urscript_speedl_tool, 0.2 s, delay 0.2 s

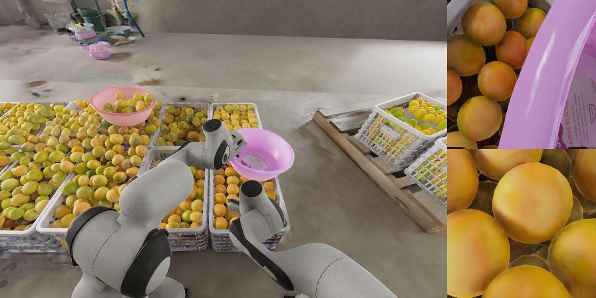R 131 806 348, 12 99 6, 88 -8 -47, 51. L 50 685 586, 30 93 21, 74 -37 56, 59. Camera 1083, 1 72 69, 100 -1 0

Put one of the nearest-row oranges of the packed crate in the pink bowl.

speedl(in_tool([0.033, -0.009, -0.132, 0.02, 0.00, -0.04]), a=5) # right
rq_move(108) # right
speedl(in_tool([0.005, 0.002, -0.120, 0.00, 0.00, 0.00]), a=5) # left
rq_move(55) # left
